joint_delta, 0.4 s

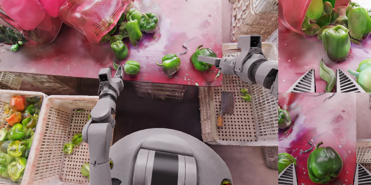R joints -16 -46 -28 -100 99 -60 -39, 650 -154 112, 57 31 -76, 22 -95 -22, 119. L joints 59 -10 -6 -118 5 50 5, 605 297 19, 82 18 -55, 23 -97 2, 43. Camera 269 19 772, 28 17 -94, 15 -98 -13

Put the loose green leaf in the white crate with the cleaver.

R500500500500500500500501 L493491526524465473589499
